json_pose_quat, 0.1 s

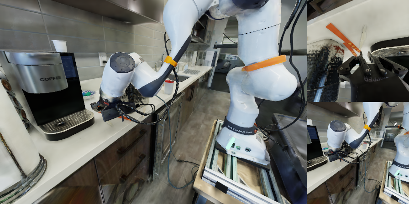R 572 332 68, 64 -19 -74, 27 96 -1, 27. Camera 90 635 354, 49 -77 -40, -83 -55 5
{"arm": {"position": [0.572, 0.332, 0.068], "rotation": [0.356, 0.127, 0.925, -0.053], "gripper": 0.027}}

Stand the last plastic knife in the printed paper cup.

{"arm": {"position": [0.573, 0.323, 0.052], "rotation": [0.371, 0.147, 0.915, -0.062], "gripper": 0.026}}
